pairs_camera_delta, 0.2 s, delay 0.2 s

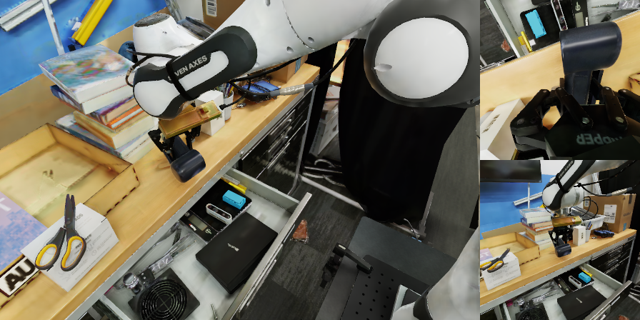R -160 -25 786, 2 69 72, -83 42 -38, 45. Camera 935, 0 -72 -69

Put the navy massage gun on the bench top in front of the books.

position x=-20 y=+0 z=+26 rotation rx=-3.0 ry=-1.8 rz=-0.7 grip=-40
